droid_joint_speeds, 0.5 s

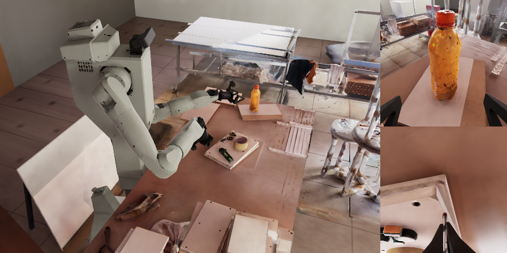R joints -46 -31 83 105 84 47 50, 457 88 62, 27 28 -92, -68 74 2, 4. L joints 6 4 26 -91 2 20 0, 640 558 161, 87 44 -21, 45 -89 0, 89. Camera 550 -1527 1307, -10 82 -56, 99 12 0

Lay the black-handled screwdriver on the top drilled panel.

[-0.15, 0.00, 0.23, -0.10, 0.01, -0.18, -0.13, 1.00, 0.00, 0.00, 0.00, 0.00, 0.00, 0.00, 0.00, 0.00]
